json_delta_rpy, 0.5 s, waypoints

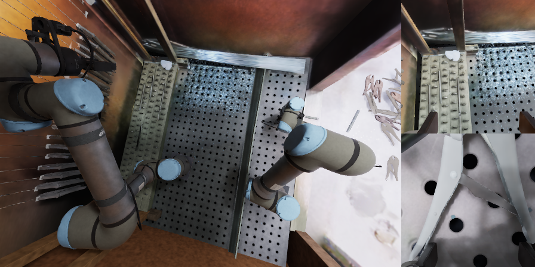R 537 -293 25, -1 -13 -99, -89 45 -6, 88. L 370 546 718, 48 0 -88, 2 -100 1, 87. Camera 186 61 1165, 7 17 -98, 27 -95 -14

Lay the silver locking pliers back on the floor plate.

{"right": {"position": {"x": -1.4, "y": 2.5, "z": 30.3}, "rotation": {"roll": -0.4, "pitch": 0.1, "yaw": 0.9}, "grip": 0.69}}
